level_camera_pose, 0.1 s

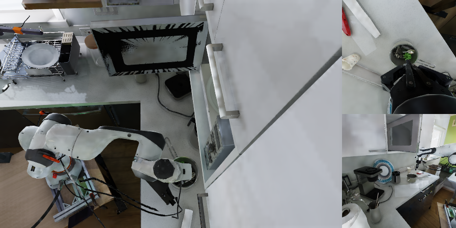R 38 1094 233, 16 97 15, -68 0 73, 0. Camera 1315, 1 89 46, 100 -1 0
R510774308516597515432500573000

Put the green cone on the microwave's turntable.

R510774308516598515432500573040
